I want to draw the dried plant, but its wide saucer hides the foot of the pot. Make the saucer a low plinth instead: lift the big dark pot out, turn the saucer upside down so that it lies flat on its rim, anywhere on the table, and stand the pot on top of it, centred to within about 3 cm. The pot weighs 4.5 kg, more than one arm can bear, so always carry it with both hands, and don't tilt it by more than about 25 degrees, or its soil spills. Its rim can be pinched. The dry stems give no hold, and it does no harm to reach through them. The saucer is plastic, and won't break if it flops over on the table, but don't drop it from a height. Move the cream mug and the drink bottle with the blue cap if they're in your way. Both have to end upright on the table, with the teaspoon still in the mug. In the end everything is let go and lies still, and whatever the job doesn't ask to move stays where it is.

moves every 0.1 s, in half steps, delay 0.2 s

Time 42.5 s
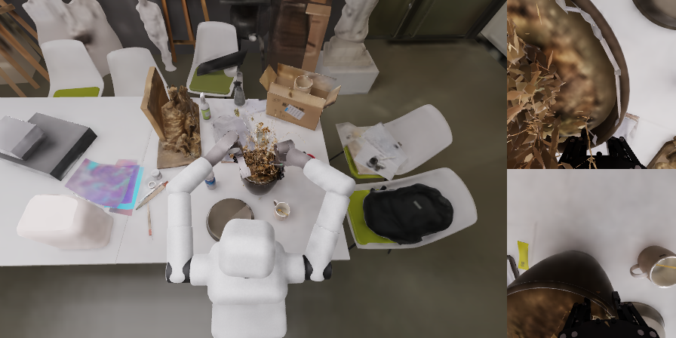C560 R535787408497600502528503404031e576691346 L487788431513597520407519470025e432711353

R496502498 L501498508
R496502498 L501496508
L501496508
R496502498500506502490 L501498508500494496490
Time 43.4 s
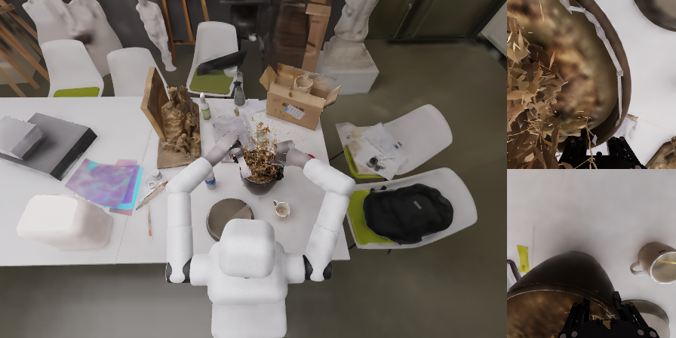C560 R535787408497600502519502402034e576691346 L488788431513597520408519466026e431711353

R500492502500502502467 L501488508500494496490
R500490502500502502467 L501486508500494496490
R498488502 L501482508500494496490
R498484502 L501480510502494496490
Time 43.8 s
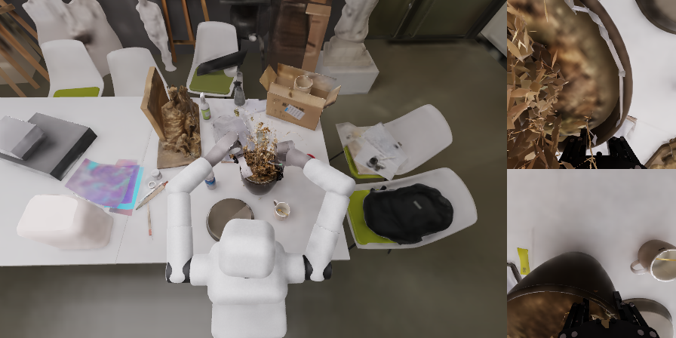C560 R535787408497600502519502402035e576691346 L488788431513597520408519465027e431711353

R498480502 L501476512502494496490
R498476502 L501470512502494496490
R498470504 L501466514502494496490
R495464510502504502490 L498460518505494494490
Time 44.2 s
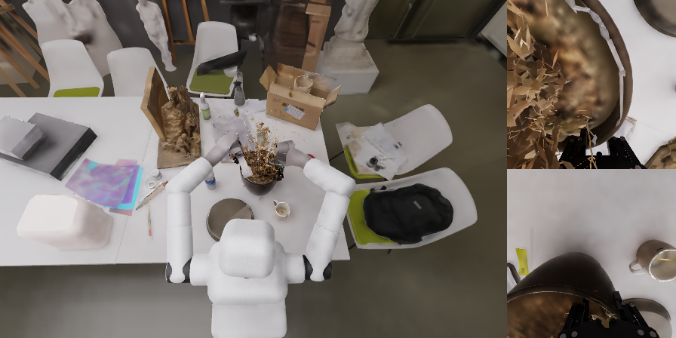C560 R535787406497600500518500402035e576690345 L488788430513598518408518464027e432710353

R495460514 L498454522507494495490e498472496
R494458516506504503490 L498452524507494495490e501470494
R494458516506504503490 L498452524508494497490
R495458514506502503490 L498452522506492497490
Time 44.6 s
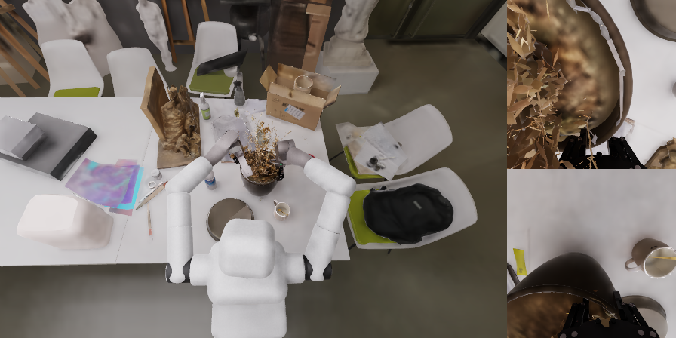C560 R535784406497600499518499402035e577689345 L488786429513598517408519464027e432709353

R495458514 L498454522506492497490
R495458514506502503490 L498454522507492495490
R492456515506502503490 L496452524507492495490
R493456513504502502490 L496452522507492495490
